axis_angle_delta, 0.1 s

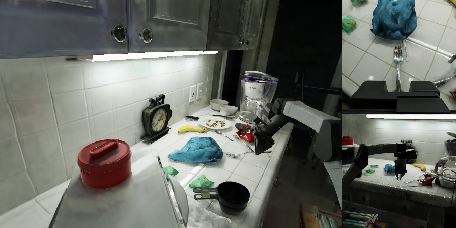R 352 -290 39, 50 31 -81, 42 -91 -8, 12. Camera 271 577 507, 51 -78 -36, -83 -56 3

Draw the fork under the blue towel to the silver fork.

position: -0.3 -0.1 2.7; rotation: -0.62 -0.78 0.11 4.2; gripper: 0.0
